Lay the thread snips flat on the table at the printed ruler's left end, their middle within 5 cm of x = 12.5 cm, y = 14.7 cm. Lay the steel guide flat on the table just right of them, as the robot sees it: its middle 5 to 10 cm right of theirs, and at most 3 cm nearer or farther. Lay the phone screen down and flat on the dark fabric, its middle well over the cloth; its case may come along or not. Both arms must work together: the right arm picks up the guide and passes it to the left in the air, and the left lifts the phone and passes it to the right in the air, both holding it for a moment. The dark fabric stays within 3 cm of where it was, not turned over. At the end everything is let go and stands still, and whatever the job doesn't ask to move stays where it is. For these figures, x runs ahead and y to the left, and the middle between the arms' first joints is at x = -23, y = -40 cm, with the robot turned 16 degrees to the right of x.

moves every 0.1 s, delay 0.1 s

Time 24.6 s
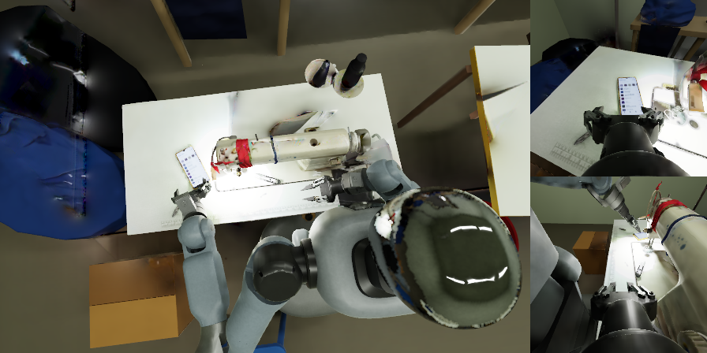C579 R530762281429570490485500599029e647739233 L425774294470575559590502544100e469706162

L504499504
L504498505501498500500e487492502
L503499504500496500500e481489503
L504500503
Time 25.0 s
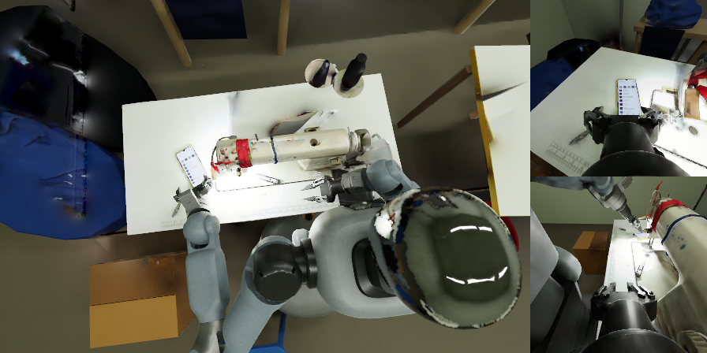C579 R530762281429570490485500599029e647739233 L425773296466574558587502549100e466705163

L504500501
Le495496500
Le495496500
hold
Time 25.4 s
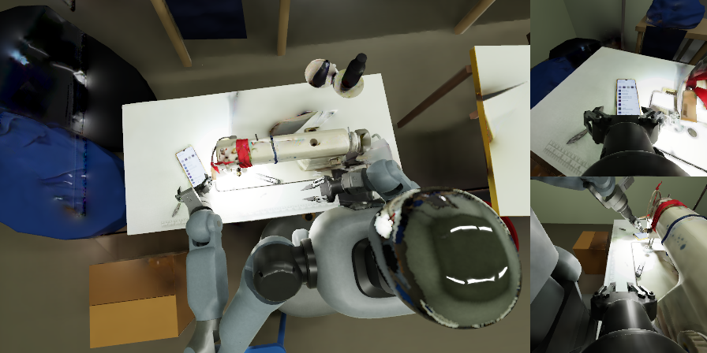C579 R530762281429570490485500599029e647739233 L426773297466574558587501549100e463704164

hold
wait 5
L501502503
L501505506
L501509511e477494512
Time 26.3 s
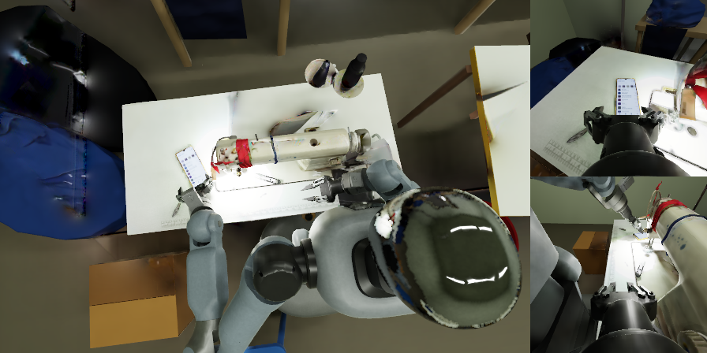C579 R530762281429570490485500599029e647739233 L427774297466575558587502549100e461703165

L500511512e470490514
L500511508
L500510507
L498507508e479492512
